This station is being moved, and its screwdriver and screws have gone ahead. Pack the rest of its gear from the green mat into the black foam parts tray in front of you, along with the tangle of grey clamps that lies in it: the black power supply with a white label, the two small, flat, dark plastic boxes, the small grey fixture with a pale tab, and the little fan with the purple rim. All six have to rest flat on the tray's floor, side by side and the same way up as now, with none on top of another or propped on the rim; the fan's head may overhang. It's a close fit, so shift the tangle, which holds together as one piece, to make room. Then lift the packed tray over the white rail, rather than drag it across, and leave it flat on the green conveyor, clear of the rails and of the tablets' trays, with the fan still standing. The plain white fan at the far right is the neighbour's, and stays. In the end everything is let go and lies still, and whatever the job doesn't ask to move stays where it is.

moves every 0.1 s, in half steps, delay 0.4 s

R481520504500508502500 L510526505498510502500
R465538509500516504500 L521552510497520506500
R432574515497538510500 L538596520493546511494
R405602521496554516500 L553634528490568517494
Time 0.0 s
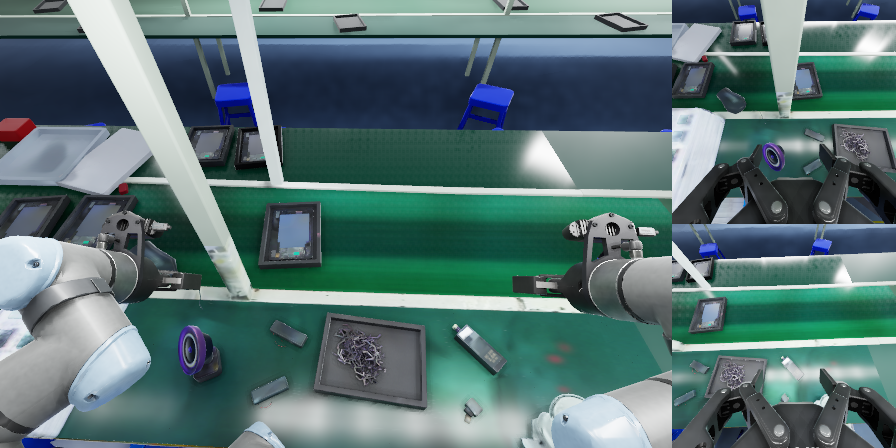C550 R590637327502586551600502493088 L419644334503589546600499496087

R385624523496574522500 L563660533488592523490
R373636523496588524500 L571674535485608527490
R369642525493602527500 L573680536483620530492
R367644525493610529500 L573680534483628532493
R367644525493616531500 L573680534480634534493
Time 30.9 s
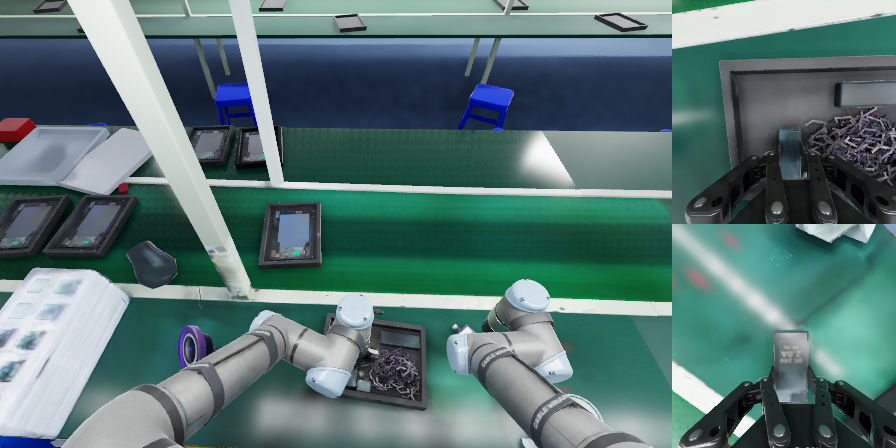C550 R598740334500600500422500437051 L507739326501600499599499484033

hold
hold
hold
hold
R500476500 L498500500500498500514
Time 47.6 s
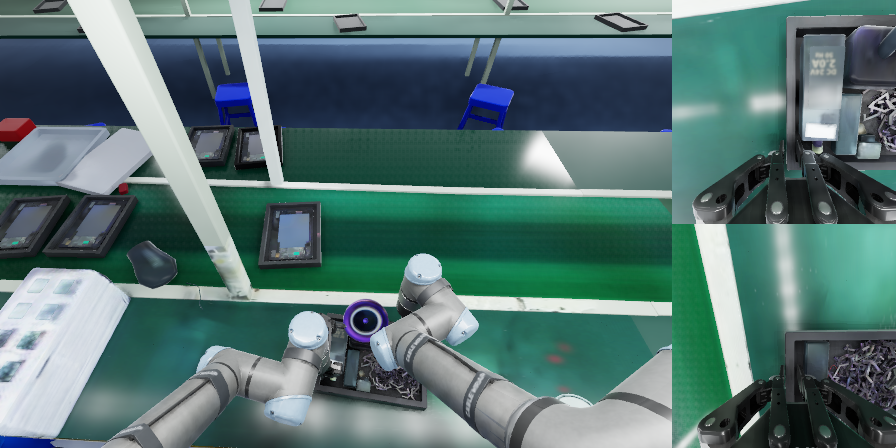C550 R545739349500600501485501401023 L483739316500600500599500486022

hold
R500498498500500500486 L500496500500500500486
R500498498500500500485 L500498500500500500486
R500498498500500500486 L500498500500500500486
hold
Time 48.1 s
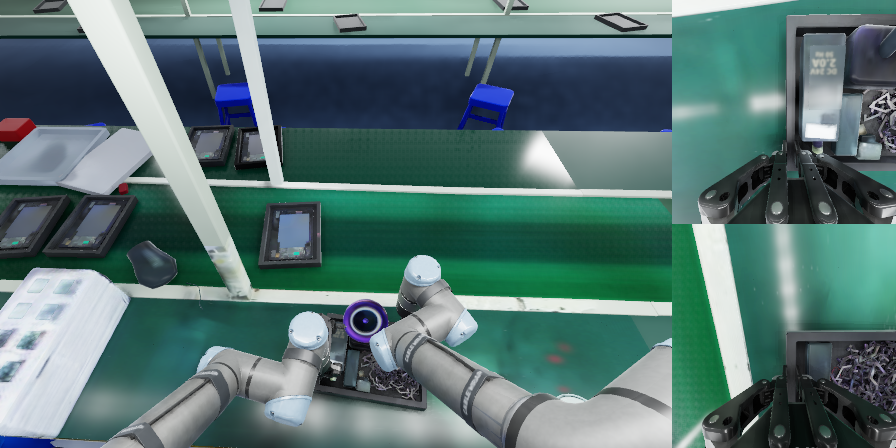C550 R545739349500600501485501401015 L484739316501600500599499486013

R500488498 L500488500
R500476500 L500476500
R500460500 L500460502
R500444504 L500444504
R502428520 L504430519
R504416537500498500490 L507418533500498500490
R511422571 L513426566
R514430600500496500490 L519434594500496500490
R519450631 L526454621502494500490
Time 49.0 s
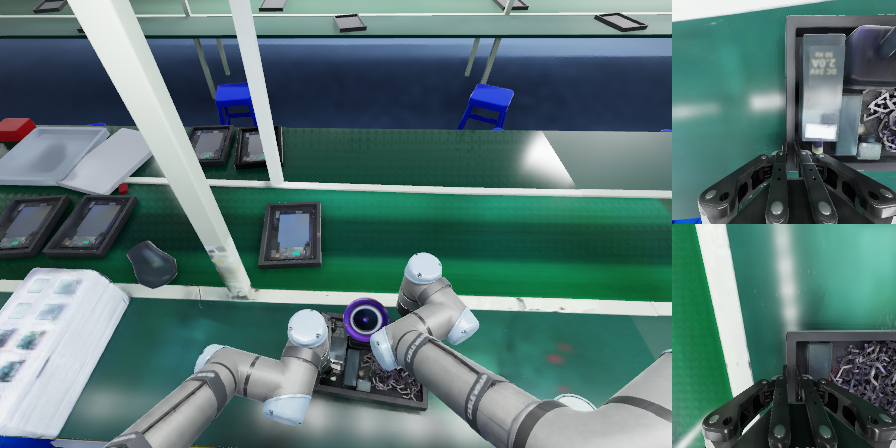C550 R545735349500600500485500401015 L484734316500600499599499486013

R523468651500494500490 L530472640500494500490
R526482663500494500490 L533484652500492500490
R527490672500492500490 L534492660500492500490
R526494676500492500490 L534496664500492500490
R528496676500492500490 L536498664502492500490
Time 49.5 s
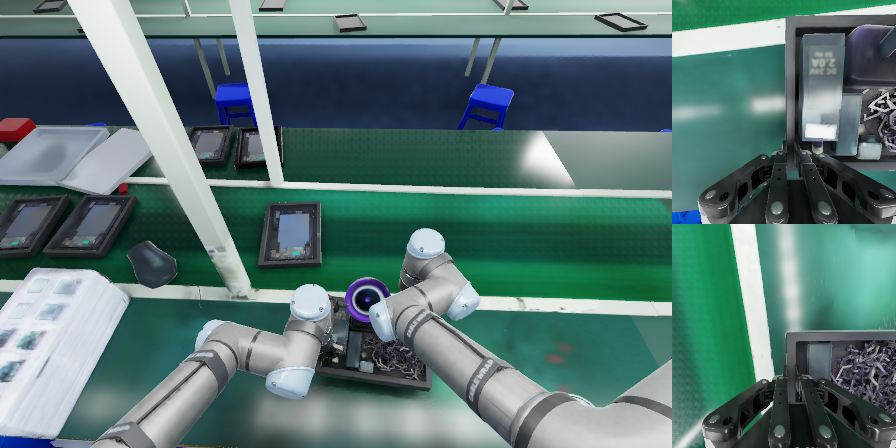C550 R547726363500600500486500401015 L486725328500600499599500487014

R528498678500492500490 L535498666502494500490
R528498676500494500490 L535498666502494500490
R528498676500494500490 L535498666502494500490
R528498676500494500490 L535498666500494500490
R528498676500494500490 L535498666500494500490
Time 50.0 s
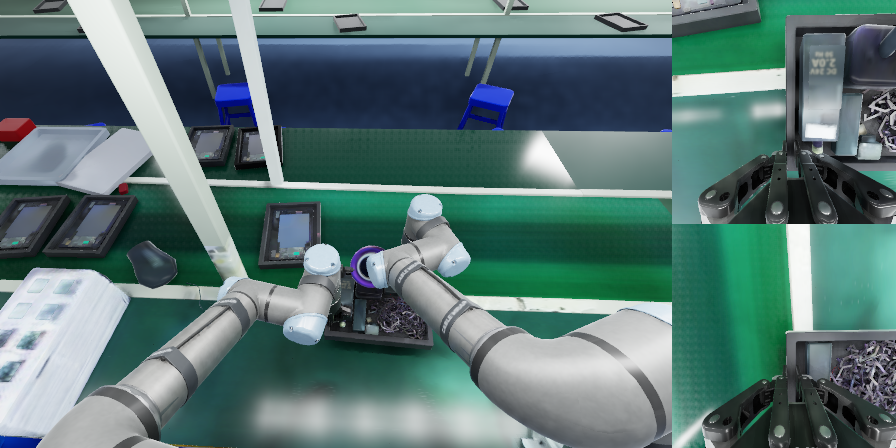C550 R551725391500600500490500400015 L492724354500600499600500492013

R528498676502494500490 L535500666500494500490
R527502670 L534504660
R528508662500494500490 L533510654500494500490
R524522637 L529524634
R522534617 L525534613
